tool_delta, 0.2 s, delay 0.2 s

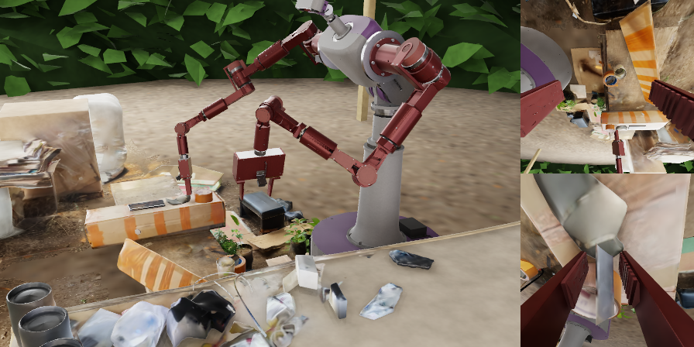R -335 897 2210, 12 97 -23, -6 24 97, 32. L -16 645 1572, -9 97 23, -94 -1 -35, 91. Camera 1058, 0 34 94, 100 0 0

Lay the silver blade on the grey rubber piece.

R500498503500500500494 L500500500500500500501
